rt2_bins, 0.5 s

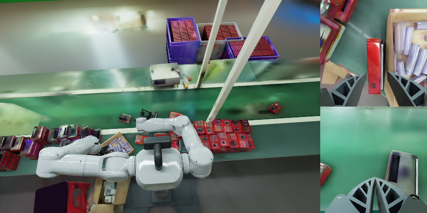R 496 113 78, 64 0 -77, 0 -100 0, 0. L 182 423 97, 0 0 -100, 61 -79 0, 45. Camera -190 -9 1378, 52 -2 -85, -6 -100 -2

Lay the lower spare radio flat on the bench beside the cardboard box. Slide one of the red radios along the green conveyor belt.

0 154 124 112 128 128 128 255 129 131 113 128 128 128 129
